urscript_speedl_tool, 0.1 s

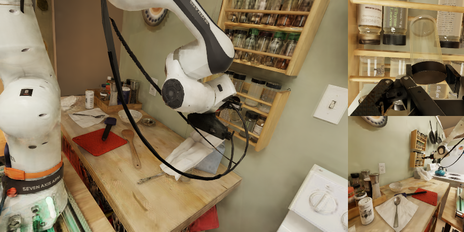R 255 180 671, 69 19 70, -72 6 69, 50. Camera 522, 7 37 92, 98 -19 0

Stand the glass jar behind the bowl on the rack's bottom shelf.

speedl(in_tool([0.008, 0.001, 0.007, 0.00, 0.00, 0.00]), a=5)
rq_move(227)
